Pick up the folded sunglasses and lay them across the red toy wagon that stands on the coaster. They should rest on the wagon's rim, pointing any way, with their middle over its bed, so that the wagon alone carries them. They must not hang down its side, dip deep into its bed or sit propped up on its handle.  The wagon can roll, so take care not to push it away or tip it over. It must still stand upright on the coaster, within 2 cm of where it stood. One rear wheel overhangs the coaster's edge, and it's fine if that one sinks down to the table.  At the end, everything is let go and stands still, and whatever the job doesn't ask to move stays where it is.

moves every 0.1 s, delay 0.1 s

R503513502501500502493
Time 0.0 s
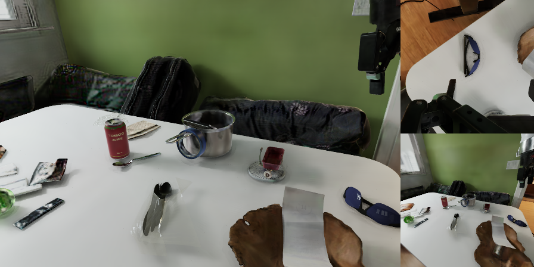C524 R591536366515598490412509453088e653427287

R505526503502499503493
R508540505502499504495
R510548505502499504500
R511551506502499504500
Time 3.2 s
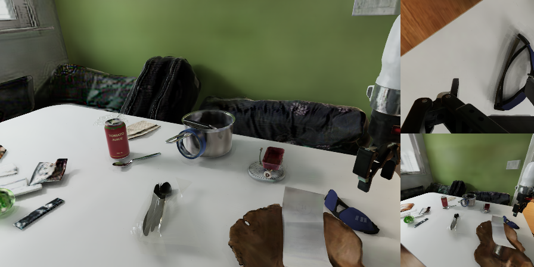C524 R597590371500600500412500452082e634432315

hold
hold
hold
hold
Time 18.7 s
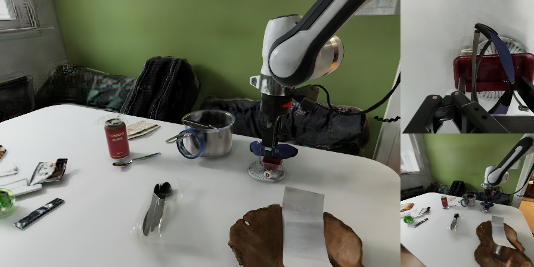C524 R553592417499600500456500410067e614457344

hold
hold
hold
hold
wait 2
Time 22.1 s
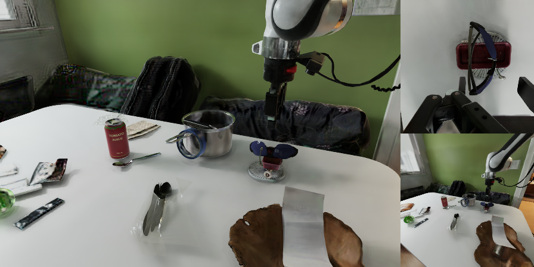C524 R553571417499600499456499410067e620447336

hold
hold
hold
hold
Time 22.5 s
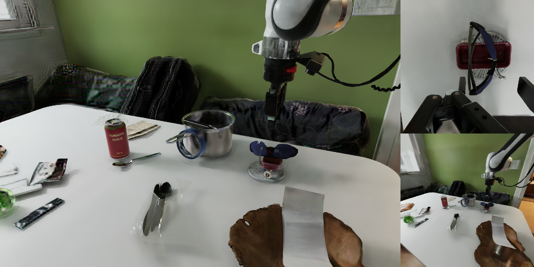C524 R553571417499600499456499410067e620447336

hold
hold
hold
hold
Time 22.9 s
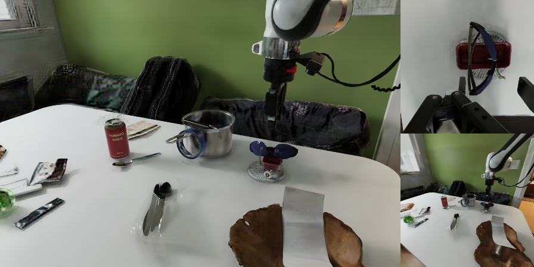C524 R553571417499600499456499410067e620447336

done
